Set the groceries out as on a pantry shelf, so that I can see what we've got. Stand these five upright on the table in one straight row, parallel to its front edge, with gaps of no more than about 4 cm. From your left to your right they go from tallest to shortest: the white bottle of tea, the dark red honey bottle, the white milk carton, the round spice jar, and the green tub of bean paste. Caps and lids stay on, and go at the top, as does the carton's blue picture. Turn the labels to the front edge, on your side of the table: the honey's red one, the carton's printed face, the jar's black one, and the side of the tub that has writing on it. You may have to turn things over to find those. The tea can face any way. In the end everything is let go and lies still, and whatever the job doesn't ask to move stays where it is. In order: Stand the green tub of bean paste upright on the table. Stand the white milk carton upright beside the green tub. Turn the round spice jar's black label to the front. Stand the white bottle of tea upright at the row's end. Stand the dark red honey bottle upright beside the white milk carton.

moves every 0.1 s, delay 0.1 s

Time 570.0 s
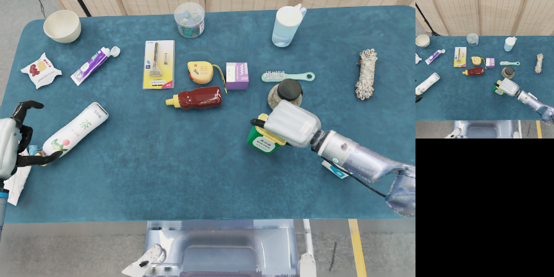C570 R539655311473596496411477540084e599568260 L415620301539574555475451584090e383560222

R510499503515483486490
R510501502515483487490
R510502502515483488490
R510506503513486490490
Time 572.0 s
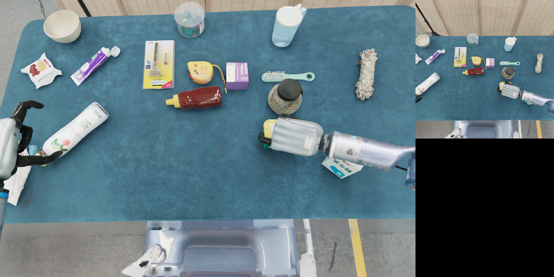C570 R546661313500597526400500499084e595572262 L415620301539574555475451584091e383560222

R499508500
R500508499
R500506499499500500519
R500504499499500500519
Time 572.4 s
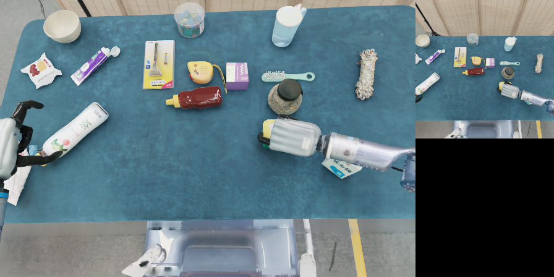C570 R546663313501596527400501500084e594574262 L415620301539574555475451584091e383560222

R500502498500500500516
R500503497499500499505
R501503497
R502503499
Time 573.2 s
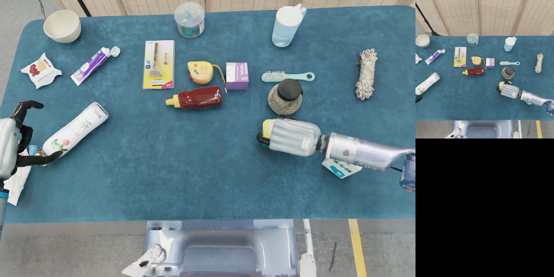C570 R546664313501597526400501500091e595574261 L415620301539574555475451584091e383560222

hold
R500492495
R500484491501500501500
R504476489503502502500
R506474488505504502500
R511481487508508503500
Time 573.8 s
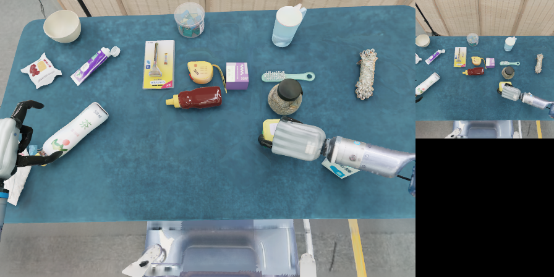C570 R547657309500596529400500501091e599569260 L415620301539574555475451584091e383560222

R514487488511510503500
R518496482514513502500
R521500479518516500500
R521506468517519498500
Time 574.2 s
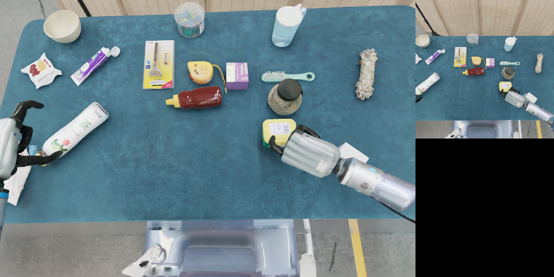C570 R553653303506587548401498514091e607571249 L415620301539574555475451584091e383560222

R521507464516520496500
R521507464515521495500
R522506467515521493500
R523505473514521492500
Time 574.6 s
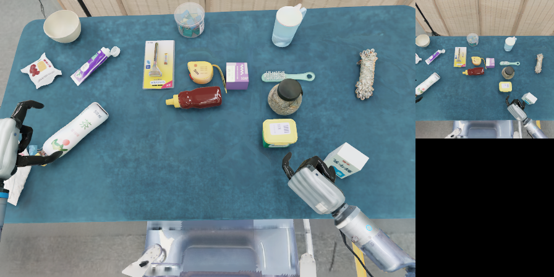C570 R562655289528572564408501540091e609587228 L415620301539574555475451584091e383560222

R523505477514520492500
R522505485512517493500
R521505491510515494500
R520504501507510496500
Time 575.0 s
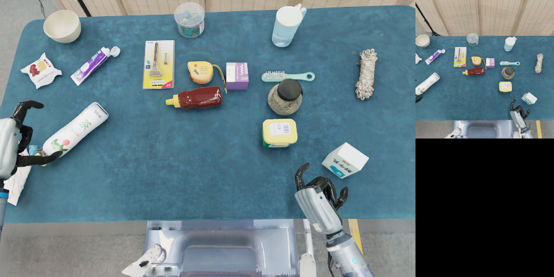C570 R571658282552555565421502562091e601599212 L415620301539574555475451584091e383560222

R517505506504506497500
R512502506502503498500
R503500502
hold
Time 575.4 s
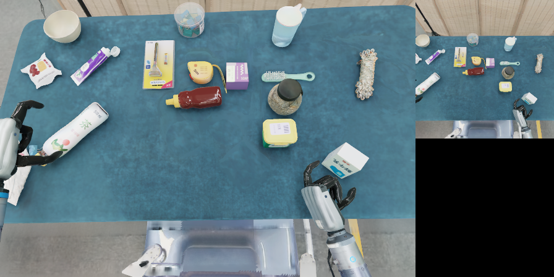C570 R576660283559550564426502567092e595604210 L415620301539574555475451584091e383560222

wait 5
R507502508501500501500
R514504515
R517505518
R516506517
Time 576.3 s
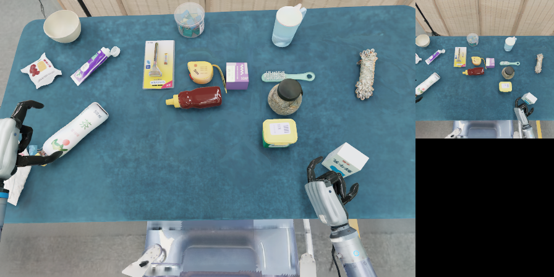C570 R580661286558550564426500568092e594604212 L415620301539574555475451584091e383560222

R512505514
R509503510
R504502505500500500460
R502501503500500500460
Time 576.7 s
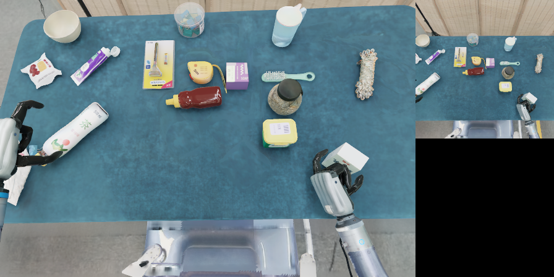C570 R584663291559550564426500568084e592606215 L415620301539574555475451584091e383560222

R501500502500500500464
R501500501500500500484
R500500501500500500485
R500500500500500500485
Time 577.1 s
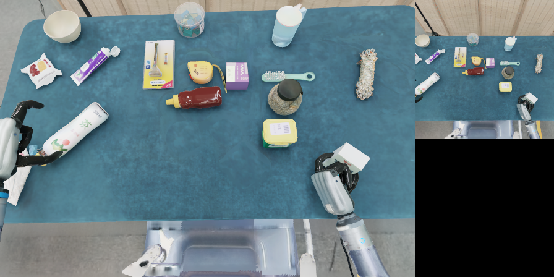C570 R585663292558550564426500568057e593606215 L415620301539574555475451584091e383560222

R500496501
R499491501
R496481503499499505490
R493475505499499510490
R486467510497498516490
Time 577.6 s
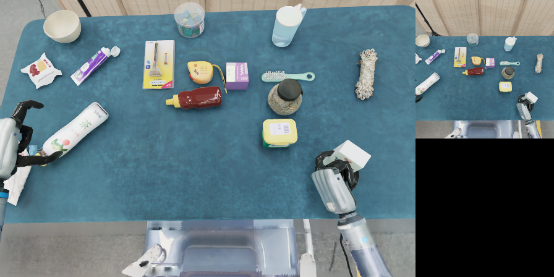C570 R583658292555554564426497567057e598601216 L415620301539574555475451584091e383560222

R480463513495497521490
R474462515493497524490
R470467515492497524490
R462473515490498523490
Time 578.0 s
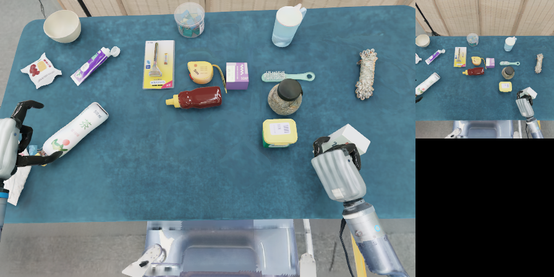C570 R574645297534573559428480566057e609590220 L415620301539574555475451584091e383560222

R458477516488498522490
R449486515485499522490
R445493515484501520490
R438503512482503519490
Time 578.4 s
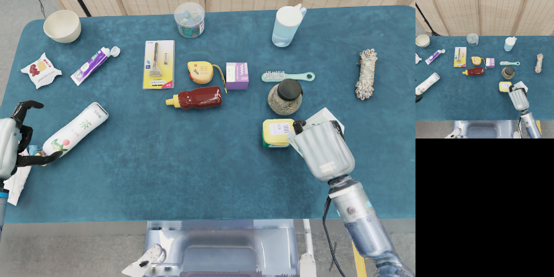C570 R556638303508590544435472570057e610585228 L415620301539574555475451584091e383560222

R437508511481504519490
R436515509480506519490
R438519509481508518490
R439523507481509518490
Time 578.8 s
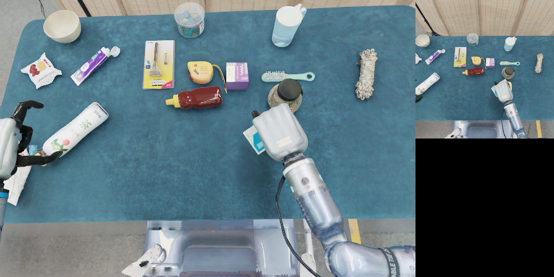C570 R531643308487597518447478582057e599594237 L415620301539574555475451584091e383560222

R443525507482510517490
R445528506482511516490
R446531506482512515490e446509524
R455530505486511513490e454502522
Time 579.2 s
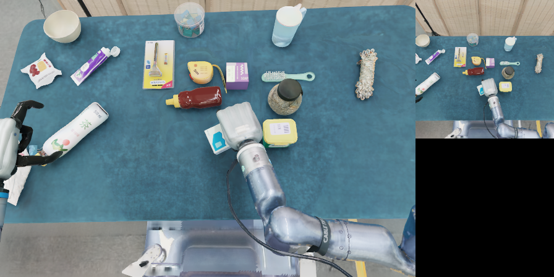C570 R508655310464593496465491593057e579604245 L415620301539574555475451584091e383560222

R464527504490509509490
R479523502493505505490
R487517501497502502490
R496509501e493493510
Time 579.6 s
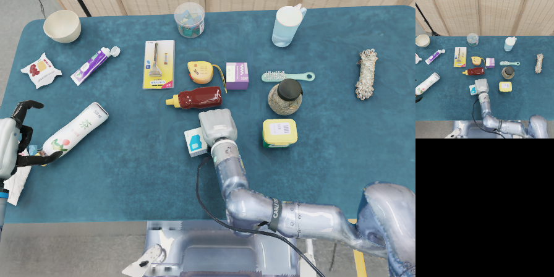C570 R496665311452587488476500597057e565603253 L415620301539574555475451584091e383560222

R498502500
R501499502
R501499502
hold
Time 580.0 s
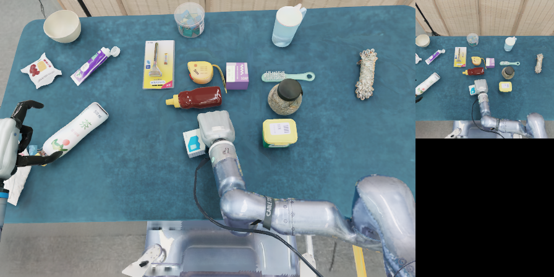C570 R495667311452587488476501597057e563601255 L415620301539574555475451584091e383560222

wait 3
R499503500
R498506500500499501490
R498507499e497492510
R498506498e495489513
R502504500500499498536
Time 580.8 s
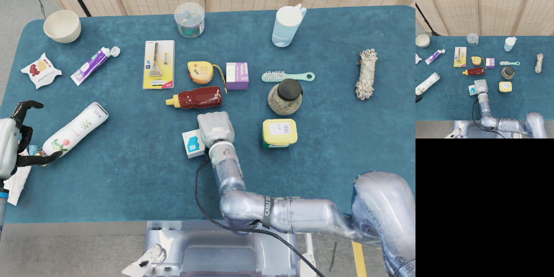C570 R494669311451586487476500597057e563600256 L415620301539574555475451584091e383560222

R502503500500500499536
R501502501500500500523
R501502500499500500505e497495506
R500502498e497495506
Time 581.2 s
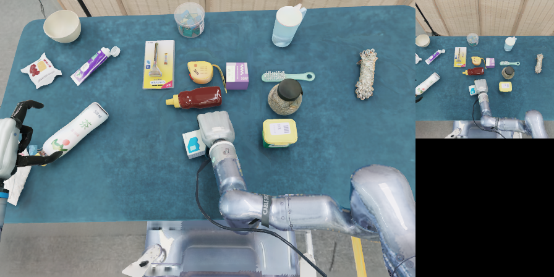C570 R494669312451586488476500597081e562598258 L415620301539574555475451584091e383560222

R501502499
R501502499
hold
hold
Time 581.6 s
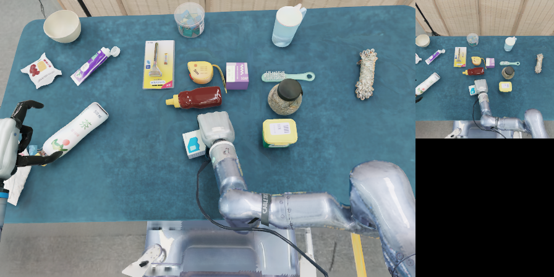C570 R495670312451586487476501597081e561597259 L415620301539574555475451584091e383560222

hold
hold
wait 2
R507490500501501500500 L511504505495502500500
R515481500 L522508509490504499500
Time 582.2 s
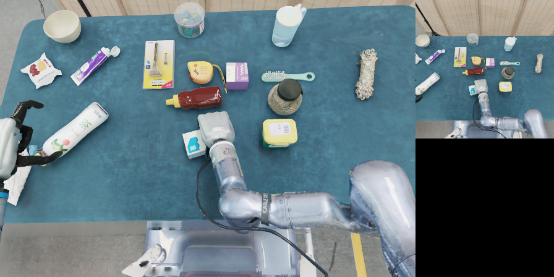C570 R495669312451586487476501597081e563597260 L415621301539575554476452584091e384560224

R534477500503502500500 L539512515484507497500
R548477499505503500500e540481506 L547517518480509497500
R560480496506504500500e547480500 L558520519478510497500
R564482494507503499500 L560524518477509498500
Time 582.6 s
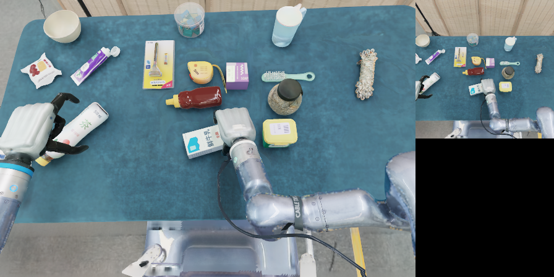C570 R508660311450586492478496598081e575592261 L430627307545584531483474595091e386553235

R567484491507504500506 L563526513479507498500
R565484489508504501506 L562528509481506500500
R565484487508504501507 L564529503485502502500
R564483486508503500505 L564528501489499505500
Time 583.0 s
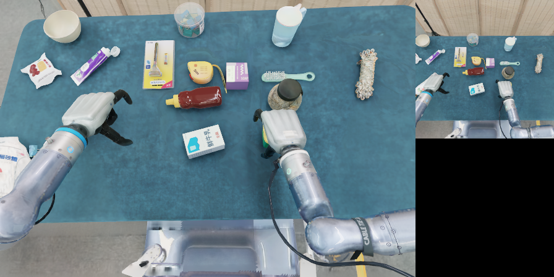C570 R534653307448585504483485598085e595585253 L453638313545589503491502600091e399552256

R563481485508503500506 L565528496495495508500
R562480483508504500505 L565526494500493510500
R562480482508504500507 L559526491503492511500
R561479482509504501506 L551526492504491511500
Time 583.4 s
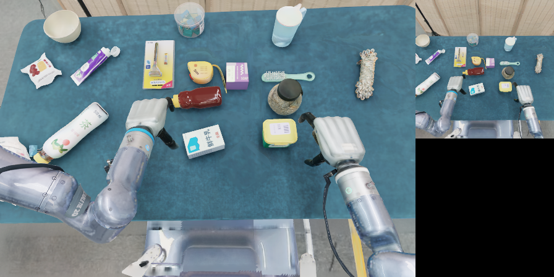C570 R559646301447583516489474596089e611575240 L478649312534594501483505598091e426568274

R562479482509504500500 L533524493502493508500
R562480482509504500500 L520521495501496504500
R557482485509504499500 L506511500
R551484487508504499500 L503504499
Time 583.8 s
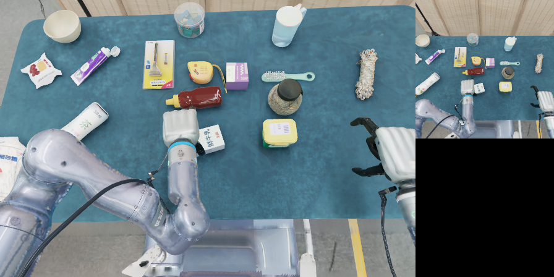C570 R584637294446579530496462593092e619565227 L490657311524597506475500597091e448581274

R536487491507503500500
R527491494505502499500
R512496497
R505498499
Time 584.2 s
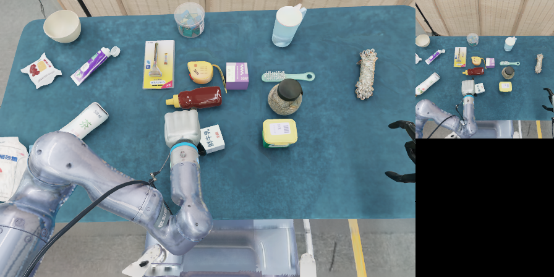C570 R597633291447576538499455589092e620562221 L490658311524597507475500597091e449582274

hold
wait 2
L502510500500499499500
L503519500500498499500
L505525499
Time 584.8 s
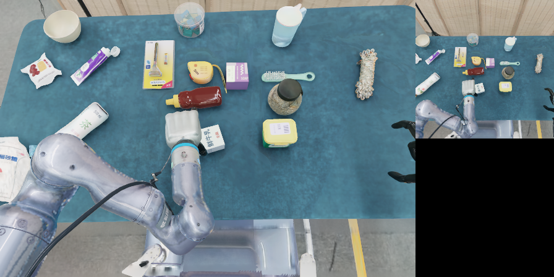C570 R598633291447576538499455589092e620562221 L491660311525597507474499596091e450583273

L505524500
L504519501
L503515501
L502508500500500500460e509498500
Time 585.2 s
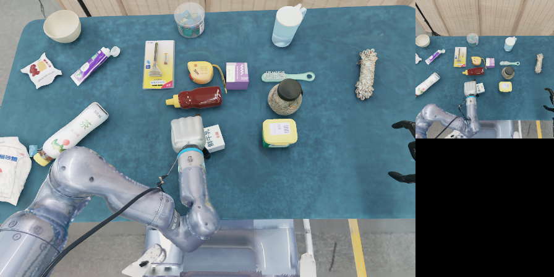C570 R598633291447576538499455589092e620562221 L493668311525597507473500596091e453587270

L501504499500500500460e508495502
L500501500500501501465
L499500501500500500484
L499500501500500500484
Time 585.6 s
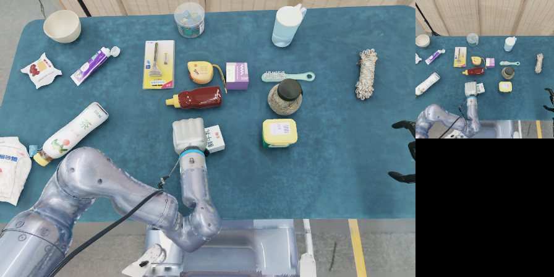C570 R598633291447576538499455589092e620562221 L493670311525597507473500596057e455587270

L500500501500500500484
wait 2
L499492501500502501490
L499484501500505502490
L500480502502510505490
L500481502502514507490
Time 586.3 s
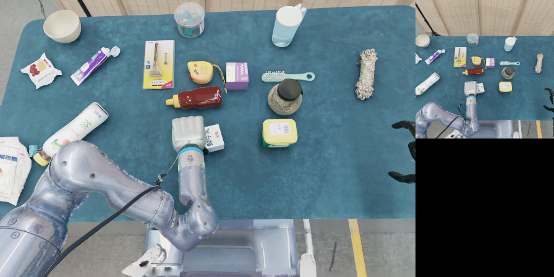C570 R598633291447576538499455589092e620562221 L493667311523597506478500598057e454584272

L500483502503519509490
L500483502505523510490
L500486501506525511490
L500488502506525512490
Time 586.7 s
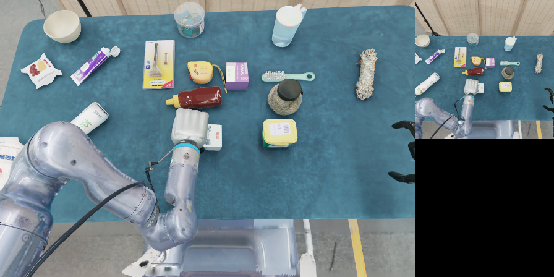C570 R598633291447576538499455589092e620562221 L492660311511599506506494600057e451576276

L500490502508525512490
L500490502509525511490
L499492500511524511490
L499492501512524510490
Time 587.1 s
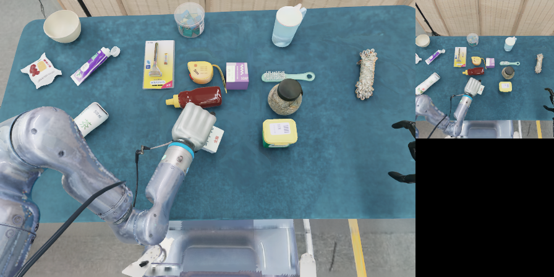C570 R598633291447576538499455589092e620562221 L492657312498599515541487590057e450569278

L499493500514523510490
L499493500516521510490
L500494500518520510490
L501495499519519511490
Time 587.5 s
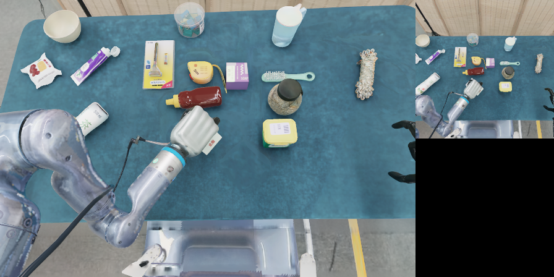C570 R598633291447576538499455589092e620562221 L491654312491593537570479569057e451570278

L501497499519517512490
L502498498519516512490
L502498499520515512490
L502498499520514512490
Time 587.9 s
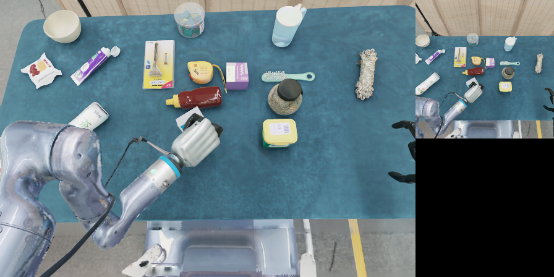C570 R598633291447576538499455589092e620562221 L491653312488577563587479543057e454576276

L502500498520514512490e497518492
L502500498520514512490e493518492
L501503499520513512490
L501504499521513512490
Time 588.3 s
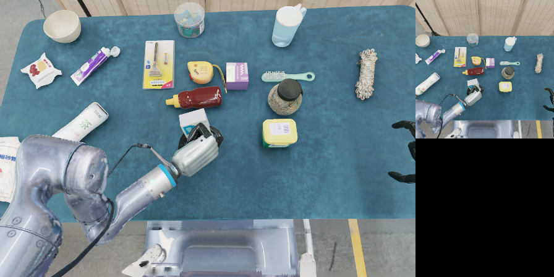C570 R598633291447576538499455589092e620562221 L491654312490553584597487520057e454584272

L502506498519512510490
L502508498516510508490e484519489
L502510499511507505490e482515491
L500512500506503502490
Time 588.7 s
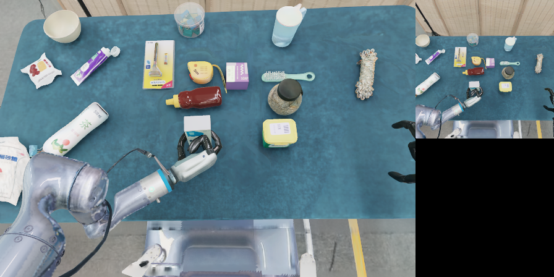C570 R598633291447576538499455589092e620562221 L491657311498530595600499503057e451591268

L501505500503501501490
L502502498
L502498500
L501498500
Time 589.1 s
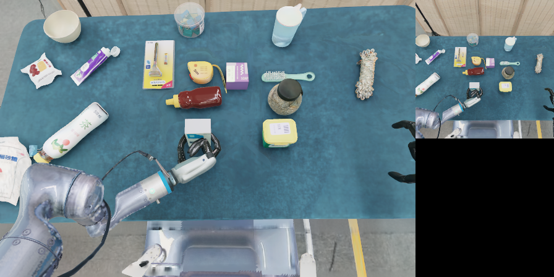C570 R598633291447576538499455589092e620562221 L491660311499527596600501501057e448594266

L501498500
hold
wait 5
L500501500502500500490
L500502500503500499490
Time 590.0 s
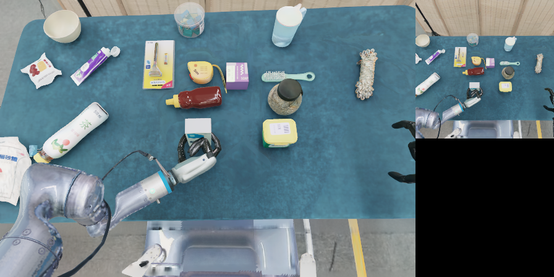C570 R598633291447576538499455589092e620562221 L491659312499526597600500501057e448595265

L500504499504500499490
L500505499505499500490
L501506499504499500490e487510490
L500507500e485508491
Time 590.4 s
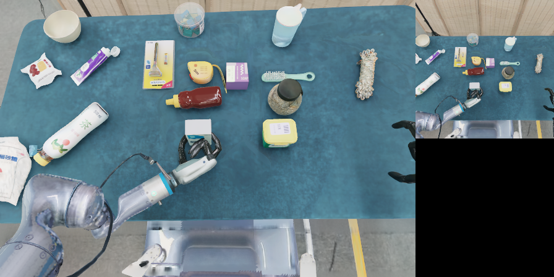C570 R598633291447576538499455589092e620562221 L492660311499520598600499501057e447598262

L498505502
L498504502
L500504500501500500536
L501504499501500500536
